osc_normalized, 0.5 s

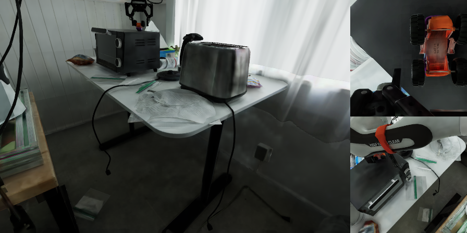R 625 266 232, 0 0 -100, -79 61 0, 74. Camera 119 -658 250, 56 67 -48, 78 -63 3

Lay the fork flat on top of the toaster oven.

[-0.019, -0.027, 0.263, 0.002, 0.003, 0.027, 0.10]
